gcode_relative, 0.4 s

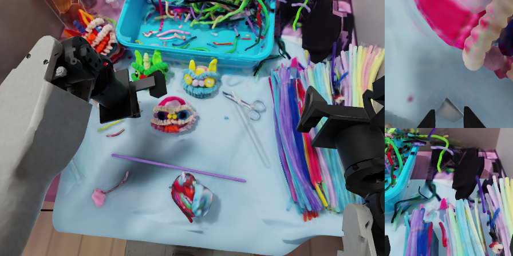R 448 -253 153, 93 -1 -36, -2 -100 -1, 89. L 444 132 23, 6 -17 -98, -97 -25 -1, 22. Camera 253 -38 510, 31 6 -95, 9 -100 -4

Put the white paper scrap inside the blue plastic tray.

T2 G91 G1 X69.6 Y-45.8 Z48.0 A2.9 B-7.3 C-4.4 S18.5
